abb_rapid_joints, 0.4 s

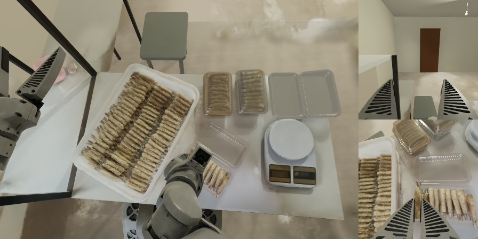R joints 13 -39 -120 -114 163 24 -60, 309 -99 95, 38 -2 -92, -48 -86 -18, 14. L joints 67 0 0 -133 0 67 0, 468 232 426, 99 0 -11, 0 -100 0, 119. Base. Camera 240 -123 755, 29 10 -95, 8 -99 -8
T_ROB_R: MoveAbsJ [12.6,-38.6,-119.5,-113.9,163.0,24.5,-59.5], vmax, fine, tool0;
T_ROB_R: g_MoveTo 14.1;
T_ROB_L: MoveAbsJ [66.5,0.0,-0.3,-133.2,-0.3,67.2,0.2], vmax, fine, tool0;
T_ROB_L: g_MoveTo 118.7;
Set_base [0.0,0.0,0.0];

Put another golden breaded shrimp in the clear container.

T_ROB_R: MoveAbsJ [10.9,-37.2,-120.0,-112.0,163.2,24.9,-58.3], vmax, fine, tool0;
T_ROB_R: g_MoveTo 13.1;
T_ROB_L: g_MoveTo 119.3;
Set_base [-0.1,0.1,0.0];
